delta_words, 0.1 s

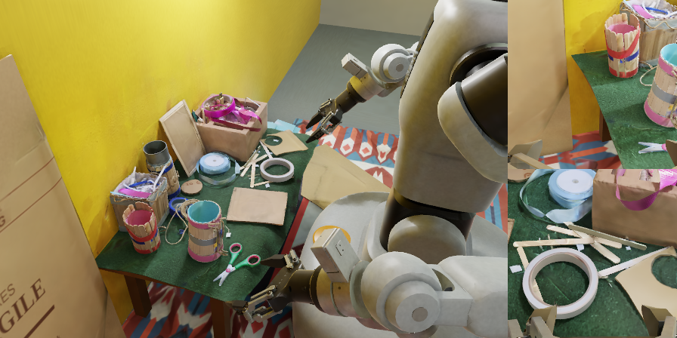R 157 678 1025, -64 76 5, 8 1 100, 72. L -16 617 465, -68 56 47, 57 -1 82, 102. Camera 789, 0 62 79, 100 0 0

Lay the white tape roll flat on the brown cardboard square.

R left 22 down 16 near 28 ccw 1 tipright 4 close 12
